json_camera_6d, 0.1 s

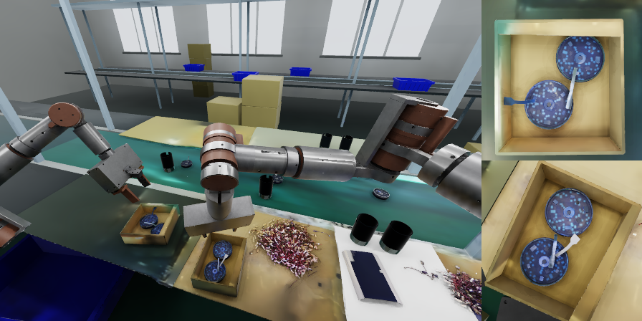R -58 183 526, -9 55 83, 97 -12 19, 71. L -338 100 656, 42 79 45, -6 52 -85, 71. Base. Camera 618, 0 -85 -52
{"right": {"position": [-0.058, 0.183, 0.526], "rotation": [-0.208, -0.826, 0.524, 0.974, -0.123, 0.192], "gripper": 0.071}, "left": {"position": [-0.338, 0.100, 0.656], "rotation": [0.906, -0.329, -0.265, -0.059, 0.523, -0.850], "gripper": 0.071}, "base": [0.000, 0.000, 0.000]}

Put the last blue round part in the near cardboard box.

{"done": true}
